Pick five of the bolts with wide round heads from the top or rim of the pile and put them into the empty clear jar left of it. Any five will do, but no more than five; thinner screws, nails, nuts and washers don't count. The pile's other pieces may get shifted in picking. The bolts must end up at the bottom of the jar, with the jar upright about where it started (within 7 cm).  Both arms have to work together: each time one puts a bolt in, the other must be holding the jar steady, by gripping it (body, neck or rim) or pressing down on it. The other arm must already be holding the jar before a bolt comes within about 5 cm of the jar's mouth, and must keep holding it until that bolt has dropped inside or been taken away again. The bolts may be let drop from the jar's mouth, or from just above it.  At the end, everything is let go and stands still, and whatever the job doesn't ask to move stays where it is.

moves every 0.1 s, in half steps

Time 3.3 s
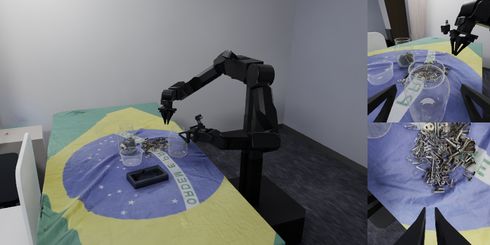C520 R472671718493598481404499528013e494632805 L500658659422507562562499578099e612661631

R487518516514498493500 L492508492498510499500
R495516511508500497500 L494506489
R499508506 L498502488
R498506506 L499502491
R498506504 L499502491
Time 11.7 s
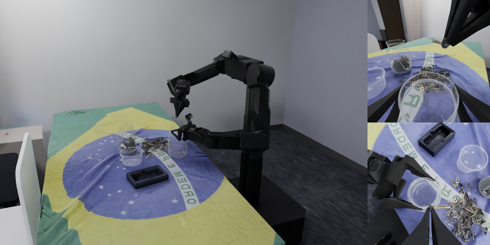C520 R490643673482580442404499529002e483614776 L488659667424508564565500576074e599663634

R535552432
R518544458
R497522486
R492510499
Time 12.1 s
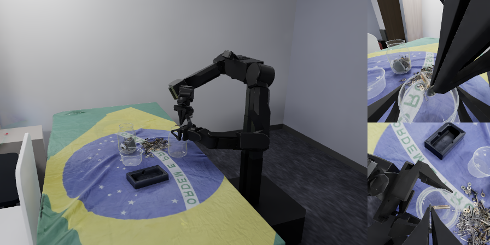C520 R495651663482579441404499529002e486619766 L488659667424508564565500576074e599663634

hold
hold
hold
R497500501498500499514
R500502500498500499513
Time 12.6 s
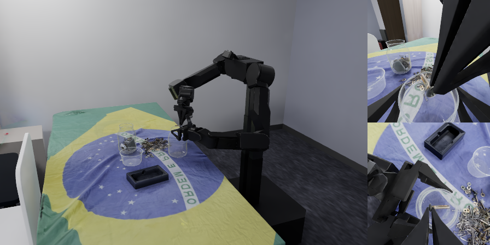C520 R495651663482579441404499529008e486620766 L488659667424508564565500576074e599663634

R497500501500500500511
R496498500
R496496500
R496496500
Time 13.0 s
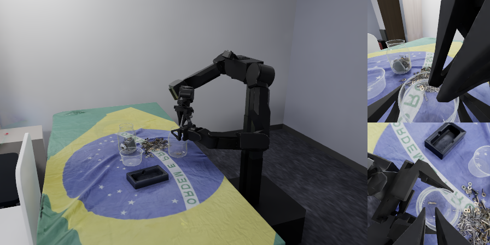C520 R495652663482579441404499529014e486620766 L488659667424508564565500576074e599663634

R485488524502496501500
R476480546506490501500
R455484585514478502500
R438476604521466507500
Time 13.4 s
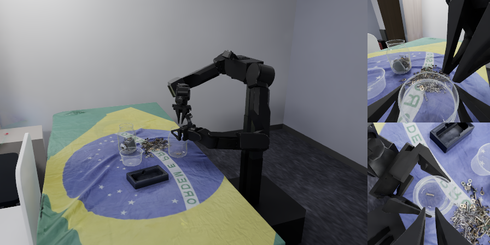C520 R493651673492583445401498513014e484616775 L488659667424508564565500576074e599663634

R429488611525462508500
R432502604523462508500e490446585
R435532603525466507500e498464566
R438550600526466505500
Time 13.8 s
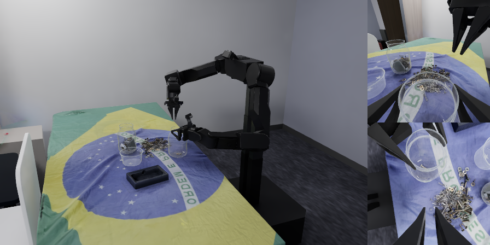C520 R484654692503591458403493479014e482607790 L488659667424508564565500576074e599663634

R444566591528464505500
R446578581530466506500
R455594565530466506500
R460602553530464506500
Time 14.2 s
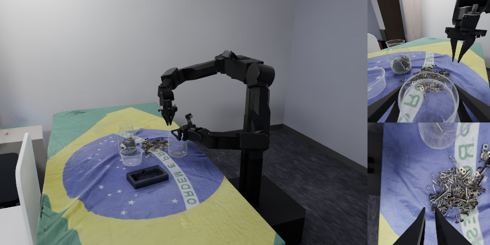C520 R478668706508596475412495453014e481604792 L488659667424508564565500576074e599663634

R476586527524470506500
R494570504519476502500e502528449
R500554500509488499500e504530469
R503552497
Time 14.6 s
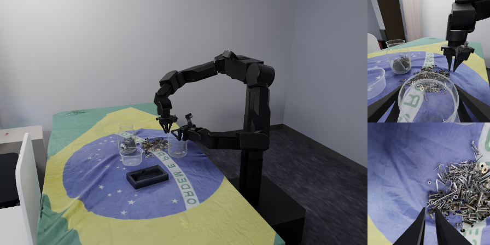C520 R474683709508599488422499438014e481608783 L488659667424508564565500576074e599663634

R500534504
R500522500
R504518495
R507516494
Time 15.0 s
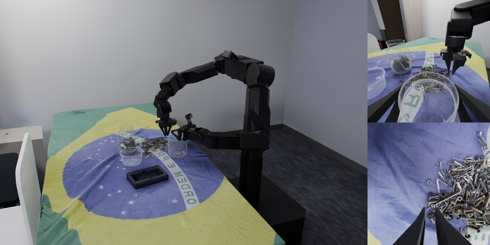C520 R473686710507599489421499439014e482610783 L488659667424508564565500576074e599663634

R506510496
R506504496
R504502495
R504502495
R504502495
R504502495
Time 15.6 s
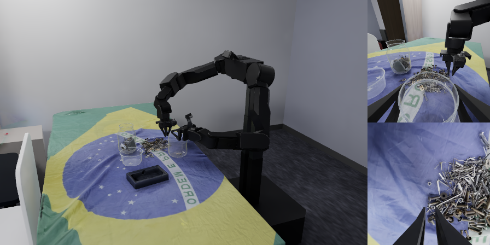C520 R473687709508599489421499439014e482611782 L488659667424508564565500576074e599663634

R505502498
hold
hold
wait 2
R503510499
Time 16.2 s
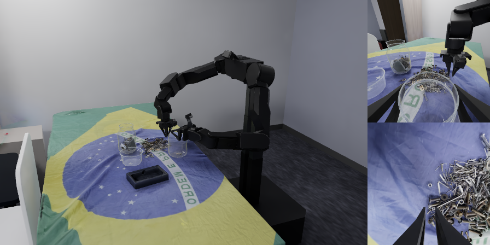C520 R474688709508599489421499438014e482612782 L488659667424508564565500576074e599663634

R505518498
R508518497
R503516497
R497514497
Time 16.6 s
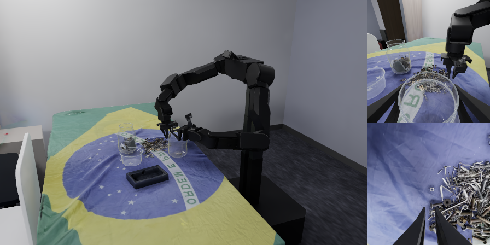C520 R475691709508599488422499438014e483613781 L488659667424508564565500576074e599663634

R498516499
R500514500
R500514500
R498514499
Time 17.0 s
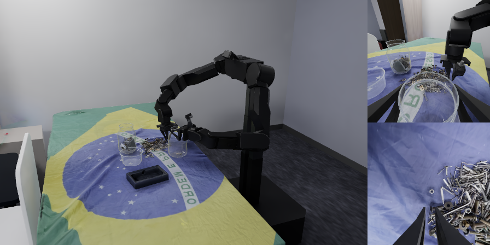C520 R475693709508599488422499438014e483615781 L488659667424508564565500576074e599663634

R498510499
R500506500
hold
hold
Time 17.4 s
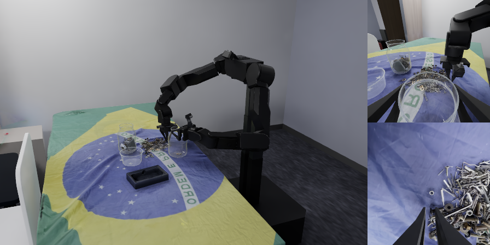C520 R475694709508599488421499438014e483615780 L488659667424508564565500576074e599663634

R498500499500500500485
R500500500500500500485
hold
hold
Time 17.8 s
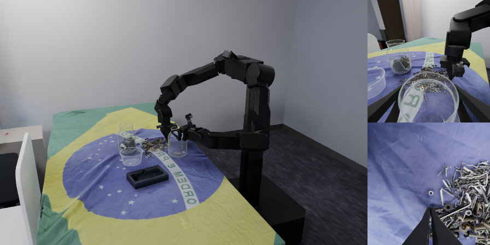C520 R474694708508599488421499438002e483615780 L488659667424508564565500576074e599663634

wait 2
R494490499
R488478497
R487450495
R490426493496504500498
R488390486486512498498
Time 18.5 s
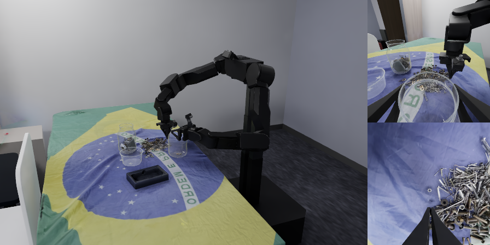C520 R475687707511599487420501440002e482612781 L488659667424508564565500576074e599663634

R497372488476518494498
R494364489474522495498
R500364480474522495498
R515370459474518495498e498476534
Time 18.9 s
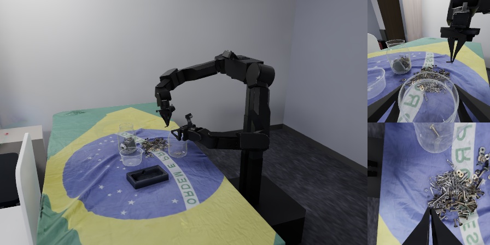C520 R476665702513595471411498455002e481605790 L488659667424508564565500576074e599663634

R524374449473518493498e500486520
R534392430471520492498
R540410421475520493498
R552436403473516491498
